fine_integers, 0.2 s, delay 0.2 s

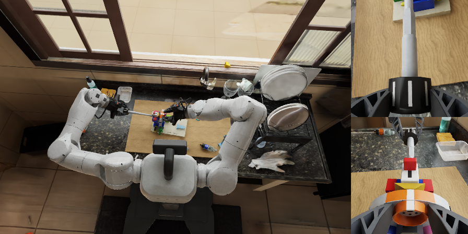R 389 60 153, 11 86 -50, 99 -13 0, 34. L 423 308 116, 15 -52 -84, -96 13 -25, 40. Camera -178 -25 1209, 47 2 -88, 6 -100 1
38883,5963,15301,-17028,-14944,-9820,3444,42331,30842,11632,17814,-21766,7665,3988

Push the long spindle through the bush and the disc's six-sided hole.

38875,5969,15308,-17041,-14949,-9819,0,42052,29619,11585,17808,-21782,7623,0
